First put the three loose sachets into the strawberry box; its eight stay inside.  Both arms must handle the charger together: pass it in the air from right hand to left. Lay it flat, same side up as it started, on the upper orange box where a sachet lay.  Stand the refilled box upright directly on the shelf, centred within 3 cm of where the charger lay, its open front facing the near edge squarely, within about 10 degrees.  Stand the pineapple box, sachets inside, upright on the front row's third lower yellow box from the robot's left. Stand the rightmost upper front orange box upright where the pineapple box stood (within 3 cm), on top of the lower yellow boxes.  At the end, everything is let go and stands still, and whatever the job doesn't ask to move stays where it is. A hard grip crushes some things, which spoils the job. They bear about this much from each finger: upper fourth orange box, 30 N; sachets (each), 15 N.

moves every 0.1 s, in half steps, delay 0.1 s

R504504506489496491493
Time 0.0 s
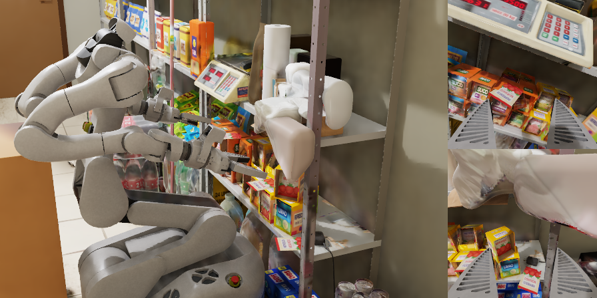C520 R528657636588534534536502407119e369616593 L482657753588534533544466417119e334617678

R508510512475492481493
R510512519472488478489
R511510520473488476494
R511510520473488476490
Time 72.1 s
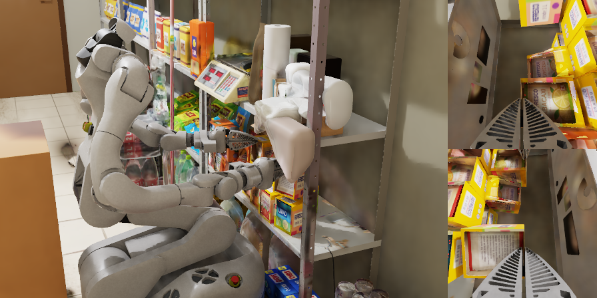C520 R559667666571507570505400506001e421648571 L531670737600498497502600499001e376631766

R517496468502508501499 L458504477
R525492454502512501499 L445498471
R518496466500508500499 L458504475
R516502470500508500499 L467502465
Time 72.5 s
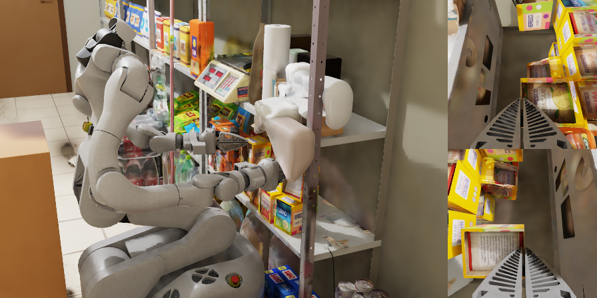C520 R563666660575507566505400505001e420648570 L524670733600499497501600499001e371629766

R526502457500512500499 L464492449502502501500
R523504464500510500499 L470498456
R521510470500508500499 L478498452499504502500
R525514465500512500499 L478494437
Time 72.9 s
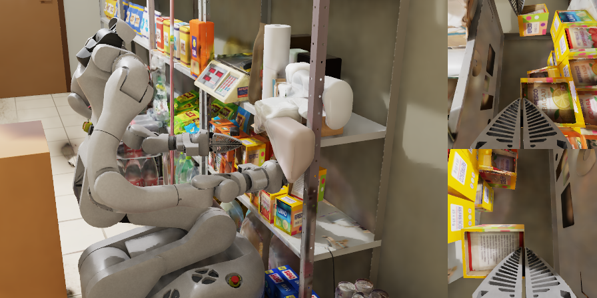C520 R568666653579507561505400504001e419648571 L518669724600499496501600500001e367629763

R526510467500512500499 L480494442
R524516473501510498499 L488494444500502500500
R524526473501512498499 L493494432
R518526481500510500499 L497492447500502500500
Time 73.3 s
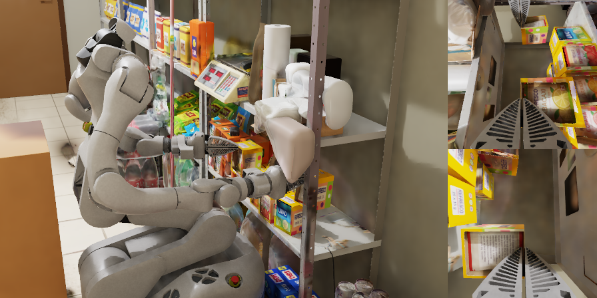C520 R573670645584506553505400504001e419649573 L514668710600500494500600500001e366633759

R513530490500508500499 L510490452
R510542491501508498499 L516494438500504500500
R509538495500506500499 L518494451
R507540499500506500499 L526494452
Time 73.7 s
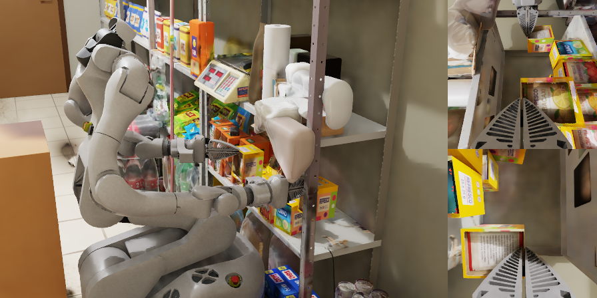C520 R575676642587506549505400503001e419651577 L516667701600500492500600499001e367639753

R504548501501506498499 L534498438501504498500
R504546501502506501499 L533496451
R506548500500506500499 L541498456e528534464
R505558504501508498499 L553502454500504500500e537538461
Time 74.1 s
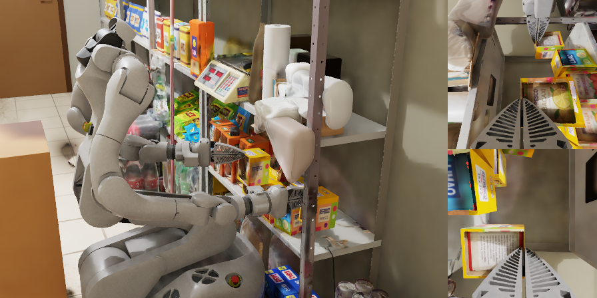C520 R575684641589505545504400502001e419652581 L521668692600500491500600500001e371645748

R503542503 L539498468
R503532503500504500499 L542498487
R503534503500504500499 L548508493503504499500
R501538507 L549506496
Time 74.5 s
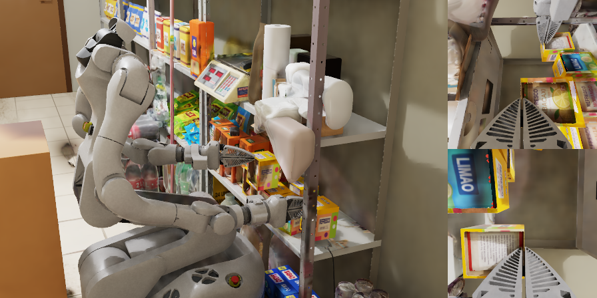C520 R576694640591505541504400502001e420654586 L531669687599500489500600500001e377650743

R503524508501502498499 L536502495500504500500
R501518507501502496499 L529504497
R501516509501500496499 L525508502
R501514509500500496499 L521508502
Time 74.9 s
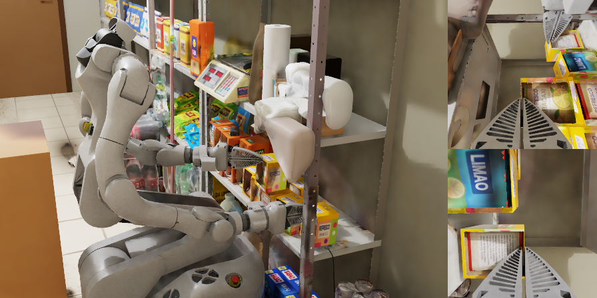C520 R576698640592502539502400501001e422656589 L537671687599500488500600500001e383651743

R500510511501498496499 L518502499
R500510511 L516500498
R499508513501498498499 L513502499501504498500
R499506513501498496499 L512502498
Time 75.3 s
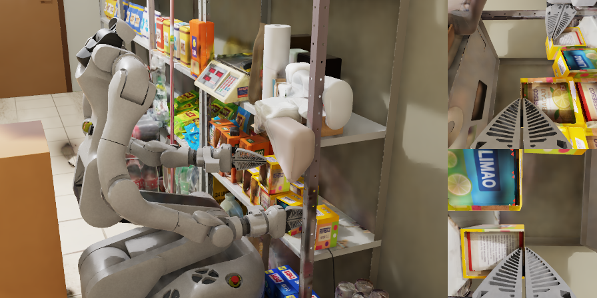C520 R577700640592500539500400501001e423656590 L540672688599500487500600500001e385652743

R499510513 L507504499
R498512514 L503506497
R498508516 L501504496
R496504516 L501504496
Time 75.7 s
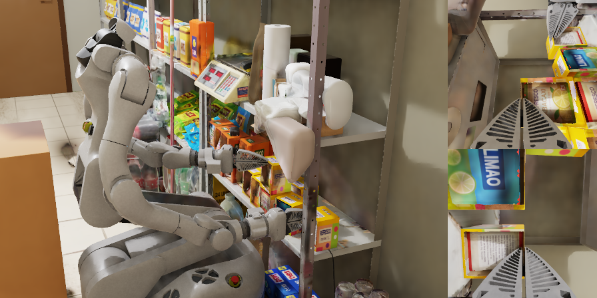C520 R577701639592499538499400500001e424657591 L541673688599499487501600500001e386652744

R496504516 L501504496
R496504516 L500502496
R496504516 L500502496
R496504516 L500502496
